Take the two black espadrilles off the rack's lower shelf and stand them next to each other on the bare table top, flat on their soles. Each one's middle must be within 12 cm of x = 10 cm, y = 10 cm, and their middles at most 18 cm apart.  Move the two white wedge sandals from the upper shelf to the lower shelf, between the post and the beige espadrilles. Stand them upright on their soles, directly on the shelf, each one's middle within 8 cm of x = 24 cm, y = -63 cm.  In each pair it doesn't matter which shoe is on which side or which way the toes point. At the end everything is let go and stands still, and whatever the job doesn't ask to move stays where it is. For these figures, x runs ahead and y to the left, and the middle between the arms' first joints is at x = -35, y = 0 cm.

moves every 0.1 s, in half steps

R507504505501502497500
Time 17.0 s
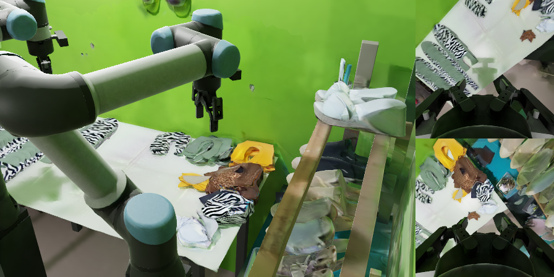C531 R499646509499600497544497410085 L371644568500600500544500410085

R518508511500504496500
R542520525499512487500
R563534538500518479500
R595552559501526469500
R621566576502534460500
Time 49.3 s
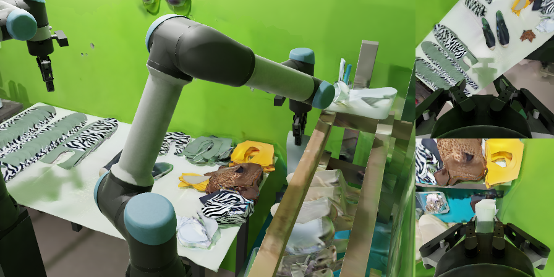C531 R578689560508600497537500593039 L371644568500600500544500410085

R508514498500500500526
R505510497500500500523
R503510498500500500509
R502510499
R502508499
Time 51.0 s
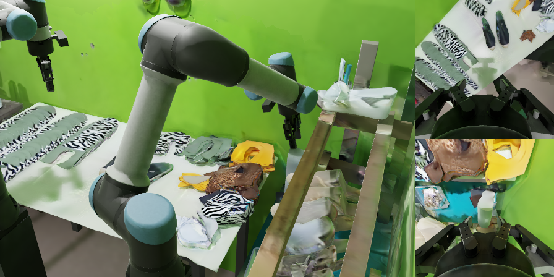C531 R575692561528595487538501593064 L371644568500600500544500410085

R455502526474502430500
R467504519474502434479
R477506513476500438479
R490506506478500444464
R497506502480500447464
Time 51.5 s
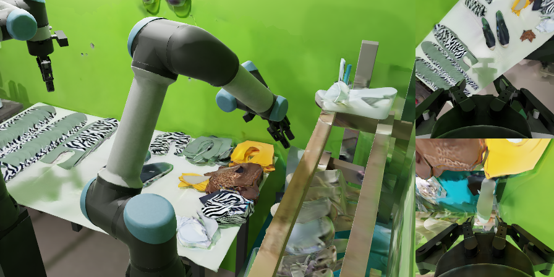C531 R571693564557578476538501592048 L371644568500600500544500410085

R510506497483500457473
R523506492488500466483
R534504488491500475493
R543504483494500485500
R547502482497498490500
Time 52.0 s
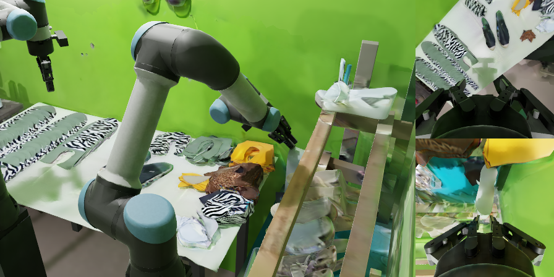C531 R575694562569566471539500592026 L371644568500600500544500410085

R551502480
R552500482
R552500482
R552500482
R555498483
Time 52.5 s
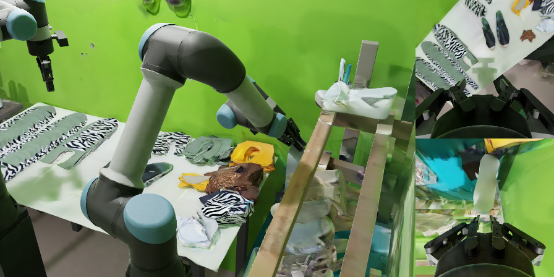C531 R582695559571564471538500593026 L371644568500600500544500410085

R551496485
R548496487500498500500
R535496492
R523496496
R515496498
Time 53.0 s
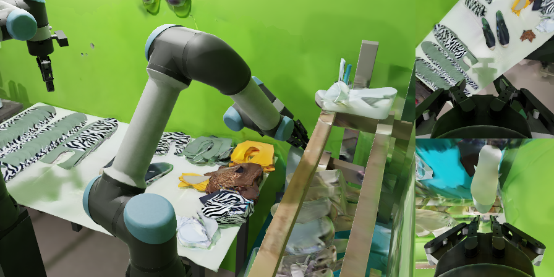C531 R588695557571564471537501593026 L371644568500600500544500410085

R510496501
R505496502
R502496503
hold
hold
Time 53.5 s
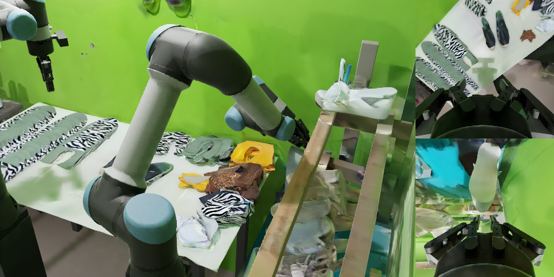C531 R589694557571564471537500593026 L371644568500600500544500410085

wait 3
R488496502
R479492503
R450480510502500503500
R425468514503500505500
R402442518506500510500
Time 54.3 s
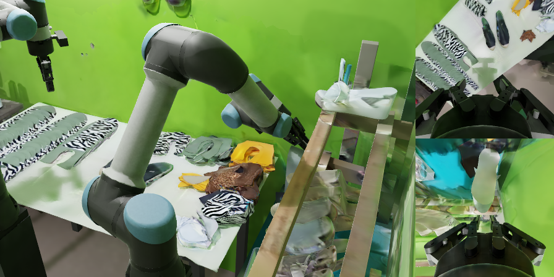C531 R584692559570565472537500593026 L371644568500600500544500410085

R389418519507502517500
R401382512512504525511
R419352502514506533511
R442318491519506542522
R461294483522508547522
